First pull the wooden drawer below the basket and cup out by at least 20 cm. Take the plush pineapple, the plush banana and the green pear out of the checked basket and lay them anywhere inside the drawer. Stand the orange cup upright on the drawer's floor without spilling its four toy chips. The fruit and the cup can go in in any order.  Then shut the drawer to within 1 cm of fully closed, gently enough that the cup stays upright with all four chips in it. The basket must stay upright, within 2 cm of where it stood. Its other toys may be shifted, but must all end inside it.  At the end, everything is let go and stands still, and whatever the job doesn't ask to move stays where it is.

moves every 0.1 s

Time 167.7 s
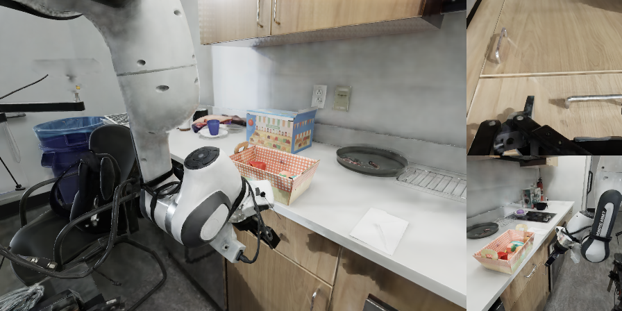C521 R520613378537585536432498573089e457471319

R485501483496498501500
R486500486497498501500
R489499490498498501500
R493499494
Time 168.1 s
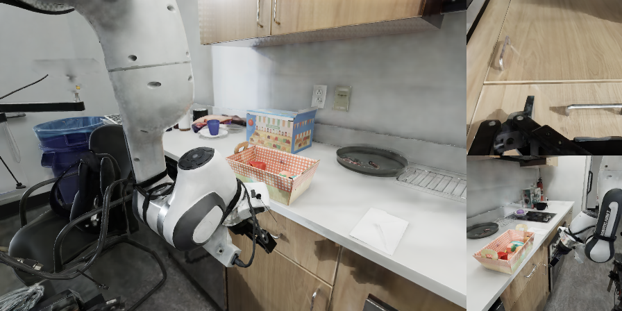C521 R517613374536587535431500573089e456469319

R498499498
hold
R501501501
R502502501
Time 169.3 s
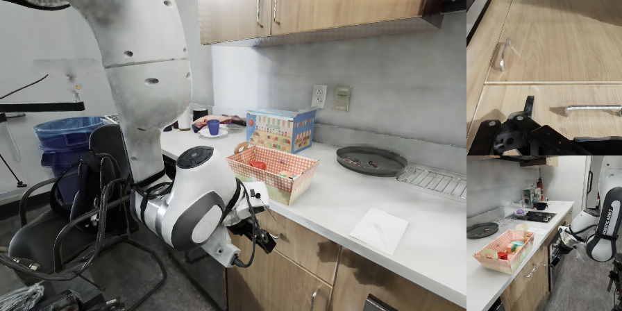C521 R517612373536587535430500572089e455468318

R501502502
R500502502
R499502502
R499502502
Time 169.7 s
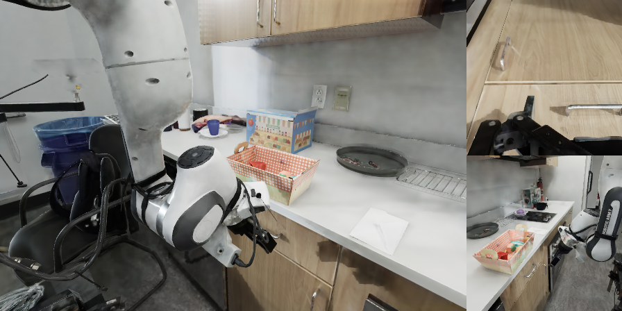C521 R517612373536587535431500572089e455468318

R499502502
R499501501
R500501501
hold
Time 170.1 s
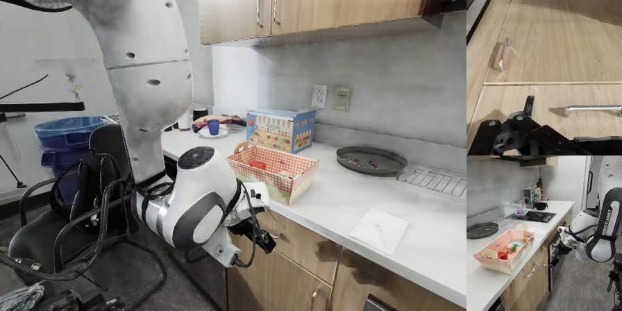C521 R517613374535587535431500572089e456469318

hold
hold
hold
hold
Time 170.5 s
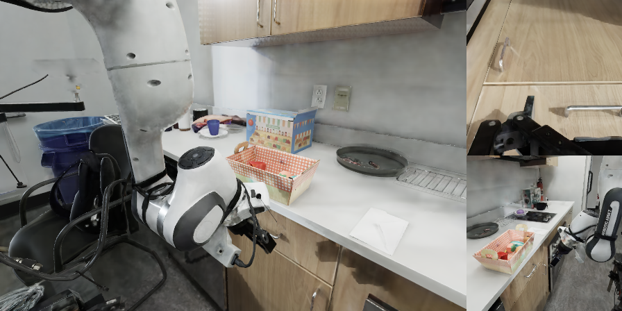C521 R517613374535587535431499572089e456469318

hold
hold
hold
hold
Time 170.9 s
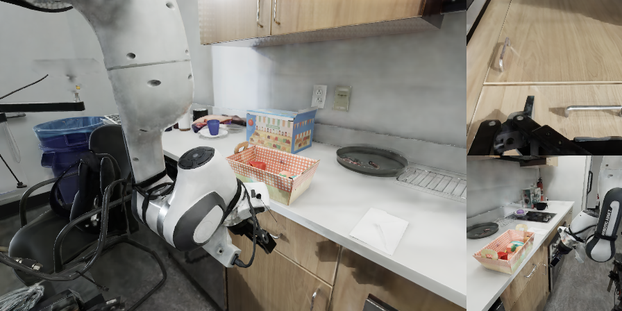C521 R517613374535587535431499572089e456469318

hold
hold
hold
hold
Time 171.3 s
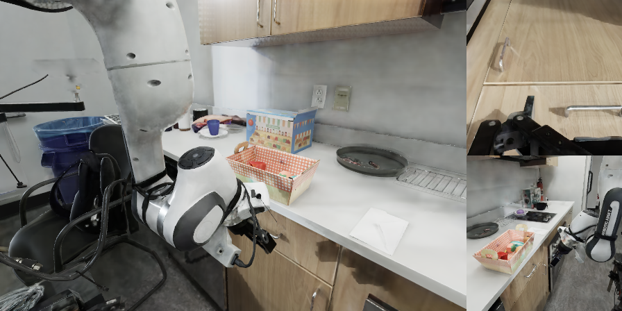C521 R517613374535587535431499572089e456469318

done
